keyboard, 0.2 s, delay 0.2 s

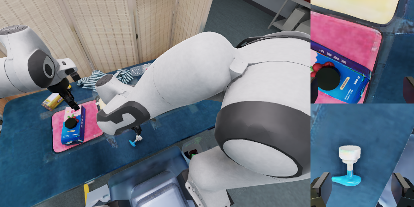R -110 685 295, 21 97 -14, 72 -25 -65, 60. L -368 529 360, 0 100 -1, 64 0 -77, 85. Camera 817, 0 83 55, 100 0 0

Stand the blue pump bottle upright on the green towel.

L> x1
